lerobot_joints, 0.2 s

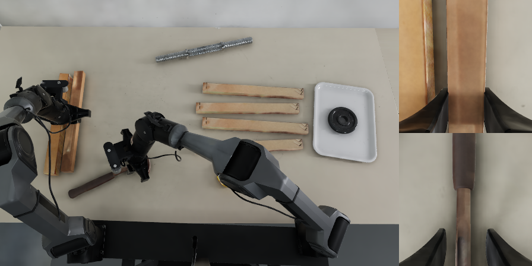R joints 60 142 -113 34 52 -74, 203 217 25, -23 44 -87, 90 43 -2, 37. L joints 18 110 -60 -11 33 26, 358 403 30, 19 -1 -98, 1 -100 1, 30. Camera 1 4 851, 34 -1 -94, -2 -100 0
{"right_j1.pos": 59.5, "right_j2.pos": 142.1, "right_j3.pos": -113.1, "right_j4.pos": 33.8, "right_j5.pos": 52.4, "right_j6.pos": -73.6, "right_grip.pos": 35, "left_j1.pos": 18.2, "left_j2.pos": 110.1, "left_j3.pos": -60.0, "left_j4.pos": -10.9, "left_j5.pos": 32.9, "left_j6.pos": 26.4, "left_grip.pos": 28}

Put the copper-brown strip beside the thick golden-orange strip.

{"right_j1.pos": 59.7, "right_j2.pos": 142.7, "right_j3.pos": -112.6, "right_j4.pos": 34.0, "right_j5.pos": 51.9, "right_j6.pos": -73.7, "right_grip.pos": 34, "left_j1.pos": 18.0, "left_j2.pos": 110.7, "left_j3.pos": -59.0, "left_j4.pos": -11.1, "left_j5.pos": 31.9, "left_j6.pos": 26.7, "left_grip.pos": 14}
